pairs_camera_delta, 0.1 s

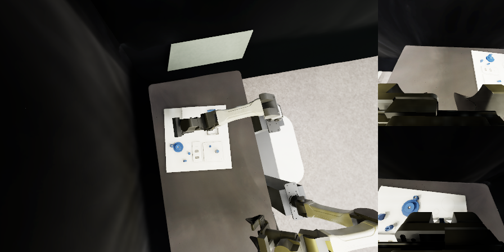R -34 3 979, -67 9 73, -13 -99 0, 9. L 270 450 769, -72 23 65, -19 -97 14, 73. Camera 1058, -1 -16 -99

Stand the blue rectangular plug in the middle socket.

R: position x=+24 y=+30 z=-9 rotation rx=+3.6 ry=+2.0 rz=+3.7 grip=-9 | L: position x=+0 y=+0 z=+0 rotation rx=+0.0 ry=+0.1 rz=+0.0
